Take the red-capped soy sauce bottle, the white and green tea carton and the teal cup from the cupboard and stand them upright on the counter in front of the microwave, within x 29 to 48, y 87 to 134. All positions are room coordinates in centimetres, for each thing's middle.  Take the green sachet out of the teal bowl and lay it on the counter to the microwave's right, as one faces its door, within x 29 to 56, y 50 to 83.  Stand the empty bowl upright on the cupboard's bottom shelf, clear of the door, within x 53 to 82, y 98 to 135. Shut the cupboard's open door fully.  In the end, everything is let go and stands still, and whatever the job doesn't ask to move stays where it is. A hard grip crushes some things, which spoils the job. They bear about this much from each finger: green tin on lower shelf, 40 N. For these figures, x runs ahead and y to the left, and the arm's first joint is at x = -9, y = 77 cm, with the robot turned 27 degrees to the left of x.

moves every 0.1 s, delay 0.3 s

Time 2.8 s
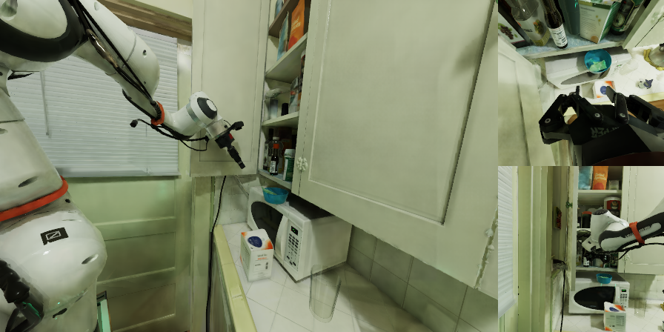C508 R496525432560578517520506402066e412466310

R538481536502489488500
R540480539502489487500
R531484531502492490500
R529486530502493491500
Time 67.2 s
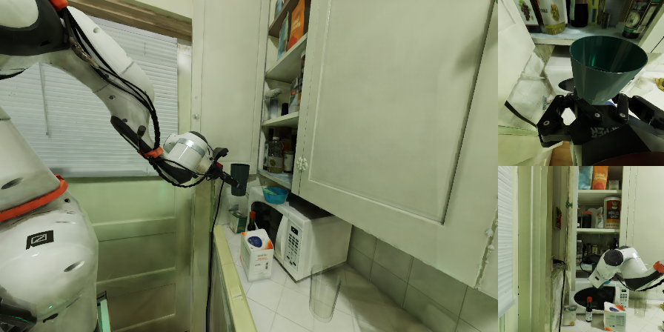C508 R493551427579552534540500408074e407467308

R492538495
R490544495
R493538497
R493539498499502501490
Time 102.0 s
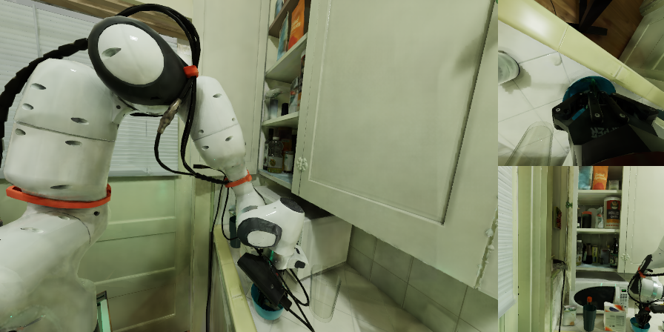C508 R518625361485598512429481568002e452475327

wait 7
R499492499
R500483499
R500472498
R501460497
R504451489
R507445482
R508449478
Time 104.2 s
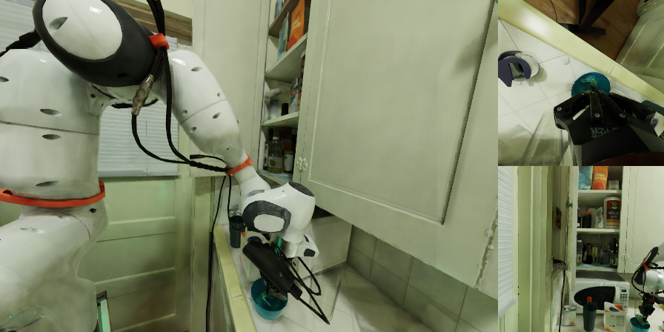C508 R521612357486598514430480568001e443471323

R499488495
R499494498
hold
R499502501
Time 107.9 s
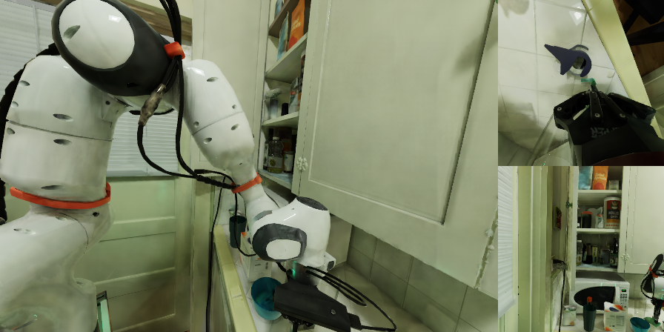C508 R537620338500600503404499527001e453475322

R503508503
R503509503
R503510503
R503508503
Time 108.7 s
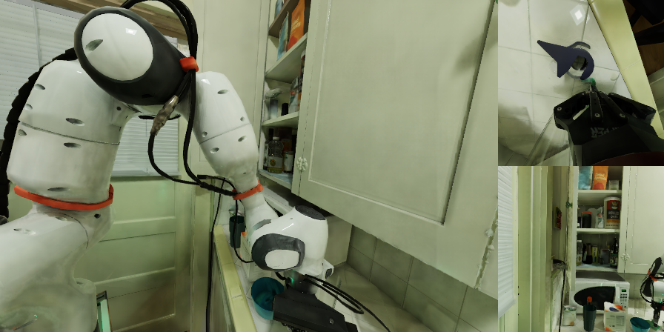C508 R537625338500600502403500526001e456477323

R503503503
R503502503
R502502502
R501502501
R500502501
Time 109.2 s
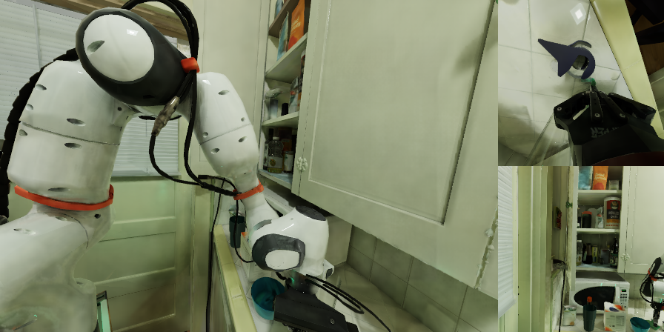C508 R538625339500600503403500526001e457477323

hold
hold
hold
hold
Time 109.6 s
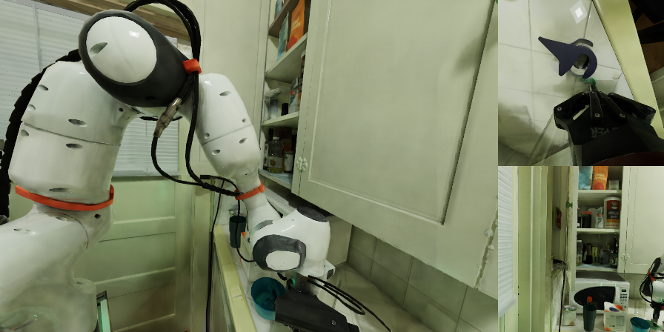C508 R538625339500600504403499526001e457477323

R499501500500501500518
R499500500500501500518
R499500500500500500515
R499499500499500500506
hold
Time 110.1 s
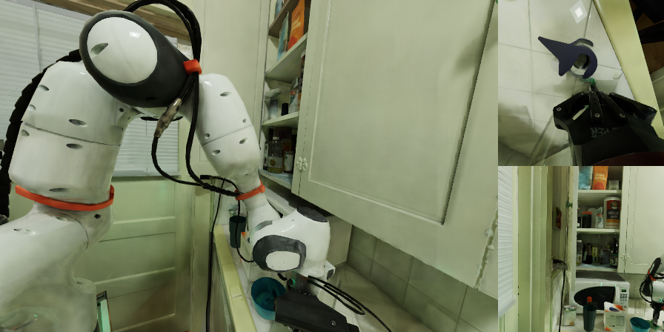C508 R538626339500600504403499526013e458478323

hold
hold
hold
hold
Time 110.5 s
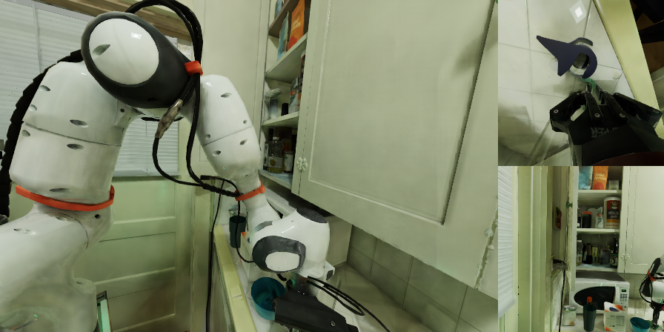C508 R538626339500600504403499526019e458478323

R500498499
R500498498
R500487498
R500476498
R498461498499499499500
R495449499
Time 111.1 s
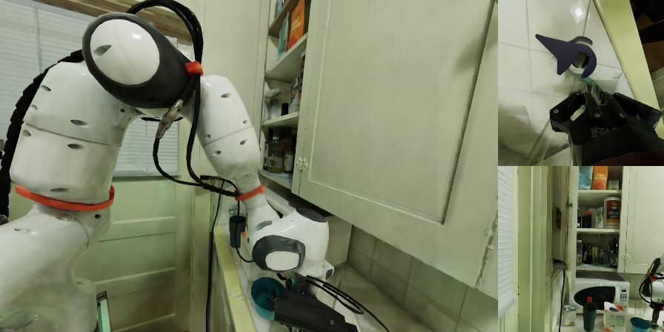C508 R538626340501600503403500526019e457477323

R487453503494493497500
R479463505490487494500
R471477508486483492500
R466488509485482492500
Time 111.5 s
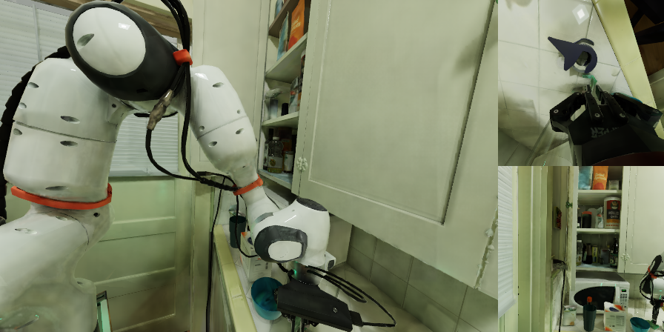C508 R540617340503600501403503524019e452475322

R468492509486482490500
R470493508486481489500
R472493507486481489500
R473492507486481489500
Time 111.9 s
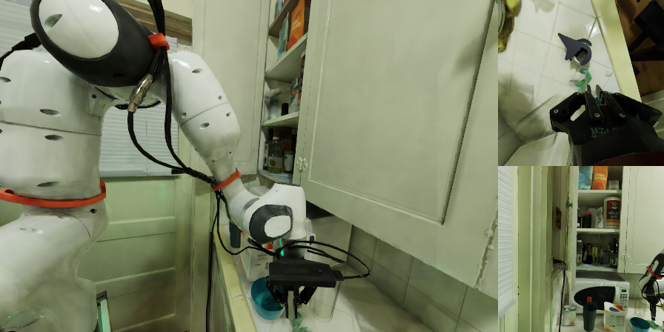C508 R534613344513598486401513503019e444471322

R474491508486481489500
R475491509486481488500
R475490508485482488500
R476489505484482488500
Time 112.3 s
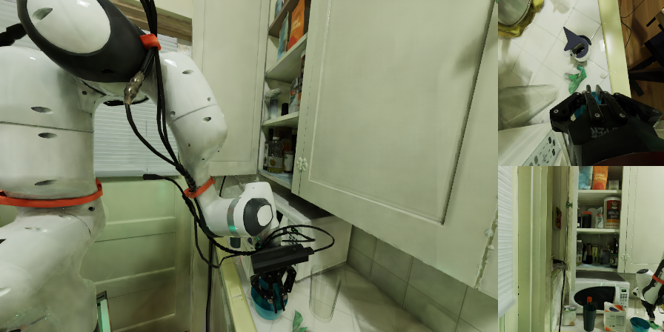C508 R527613347528593475405523479019e439470322

R477488504483482488500
R479487504482482487500
R481487503483483487500
R484487502485485488500
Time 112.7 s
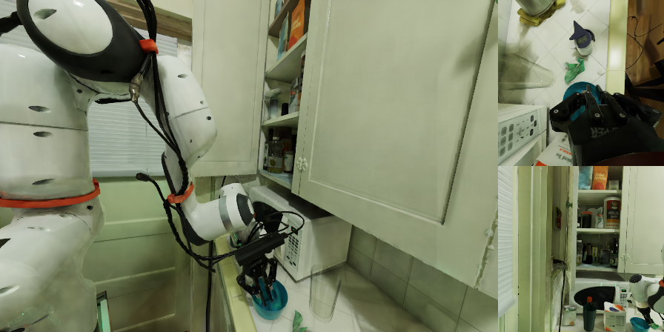C508 R519613352543585470414528456019e436469323

R488487500487488489500
R494487496491493492500
R496487496492494493500
R497487495492494493500
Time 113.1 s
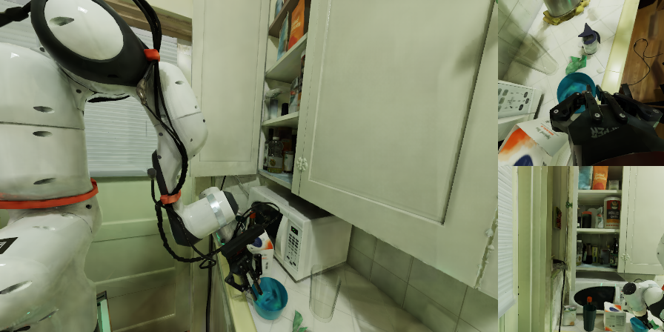C508 R513613355556576468427528438019e433469325

R495487496492493492500
R494488497492493492500
R496488497494495493500
R498488496495496493500
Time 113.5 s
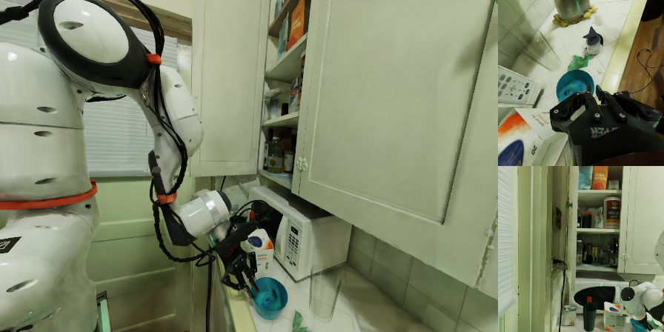C508 R511613356561572467432526431019e432469326

R499488496495497493500
R500488494496498494500
R501488494496499495500
R502489494497499496500
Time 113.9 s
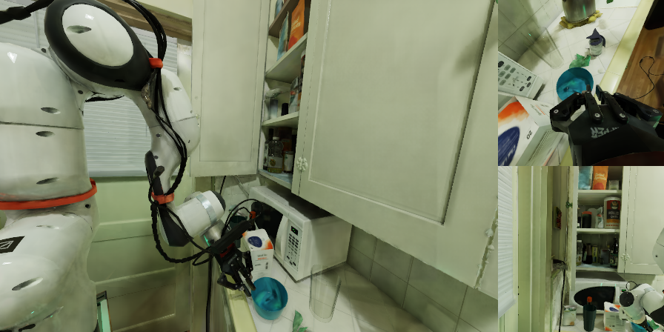C508 R509612357565568468437526426019e431469327

R503489494498500496500
R503489494498500496500
R502489494498500496500
R502490494498500497500
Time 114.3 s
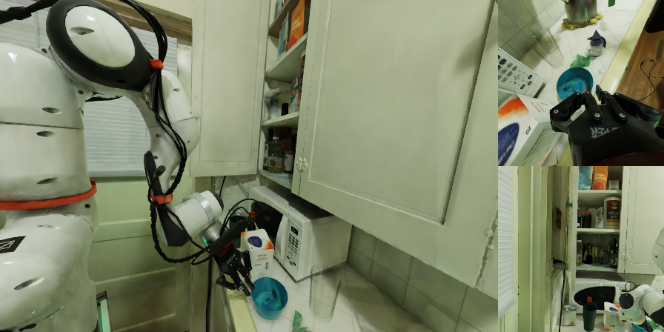C508 R509612357566568468438525426019e430468327

R501493496
R500496497
R500499498
hold
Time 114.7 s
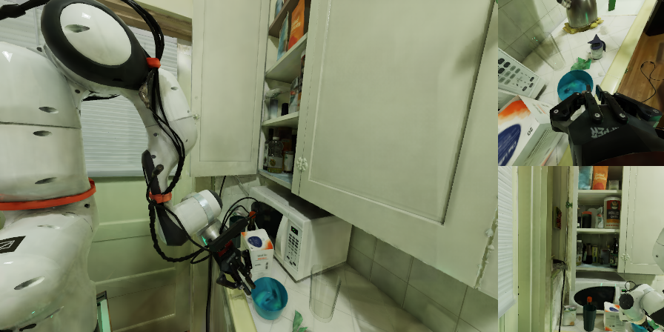C508 R509610356568565467439526425019e429468326

hold
hold
hold
hold
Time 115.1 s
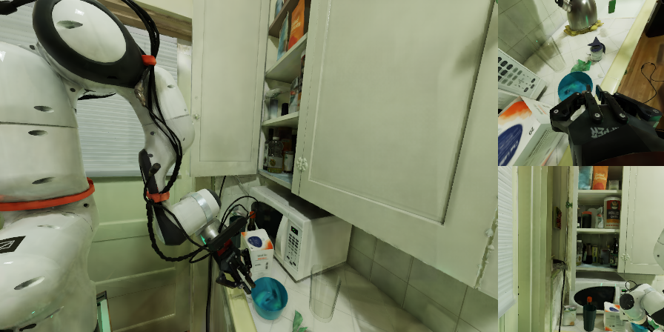C508 R509609356569564467439526425019e428468325

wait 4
R506506495
R512511489
R516517488
R517521489
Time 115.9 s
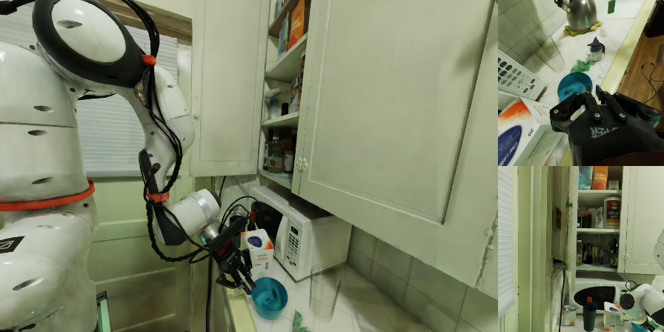C508 R510609355569564466439526425019e429468326

R514522494
R512522500
R510521503
R509519504
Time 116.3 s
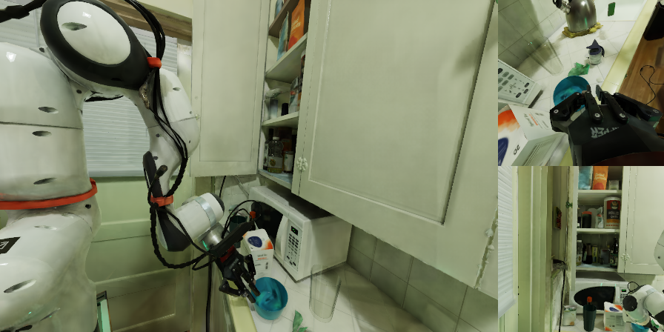C508 R513612350569563465439524424019e432469327

R507515504
R507514503
R507513502
R508514502
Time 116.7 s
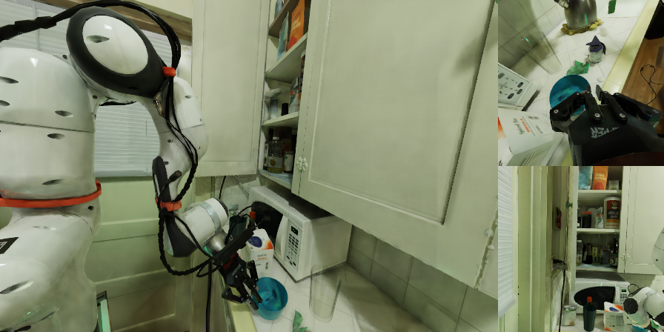C508 R515616350569564465439524424019e437470329

R507512501
R507510501
R506507502
R505505502
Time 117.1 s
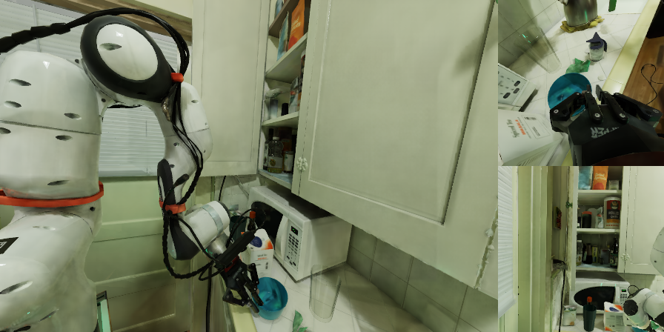C508 R516619350568565466439524424019e440471330

R505504502
R504504501
R503504501
R502503501
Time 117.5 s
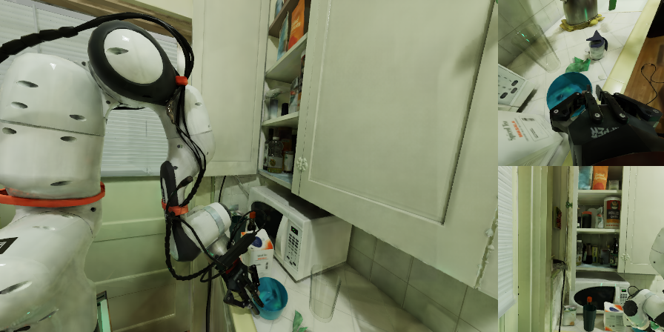C508 R516620351568565466439524425019e442472331

R500502502
R499501503
R499500503
R499499502
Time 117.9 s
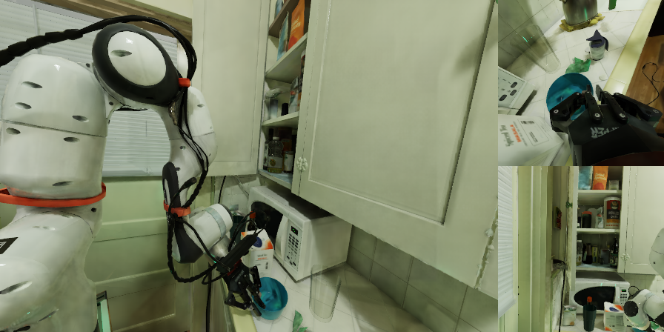C508 R517621350568565466439525425019e443473332

R499499501
hold
hold
R499499500500500500481
